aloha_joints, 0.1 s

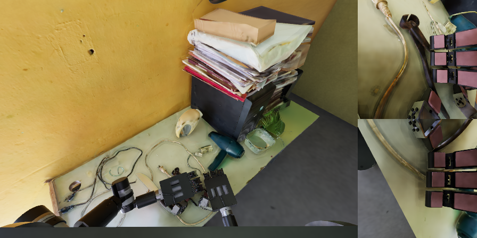R joints 100 -93 -144 -57 -110 46 114, 425 -147 2, 42 76 -50, 81 -57 -17, 8, tips -19 94 158, -29 99 130, -33 118 106, -35 138 82. L joints 55 101 120 15 45 65 159, 405 -57 11, -41 -73 -55, -87 49 -1, 24, tips -20 -99 156, -29 -123 142, -36 -142 117, -40 -161 92. Torso joints 14. Base. Camera 110 -1 902, 67 0 -74, 0 -100 0
[0.959, 1.759, 2.092, 0.268, 0.793, 1.131, 2.774, 0.20, -0.020, -0.099, 0.156, -0.029, -0.123, 0.142, -0.036, -0.142, 0.117, -0.040, -0.161, 0.092, 1.747, -1.618, -2.519, -0.993, -1.919, 0.807, 1.991, 0.07, -0.019, 0.094, 0.158, -0.029, 0.099, 0.130, -0.033, 0.118, 0.106, -0.035, 0.138, 0.082, 0.014, 0.000, 0.000, 0.000]

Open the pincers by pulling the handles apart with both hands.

[0.979, 1.745, 2.094, 0.310, 0.806, 1.124, 2.753, 0.19, -0.020, -0.099, 0.156, -0.029, -0.123, 0.142, -0.036, -0.142, 0.118, -0.040, -0.161, 0.092, 1.762, -1.570, -2.534, -1.032, -1.922, 0.750, 2.021, 0.06, -0.019, 0.094, 0.158, -0.029, 0.099, 0.130, -0.032, 0.118, 0.106, -0.035, 0.138, 0.082, 0.014, 0.000, 0.000, 0.000]
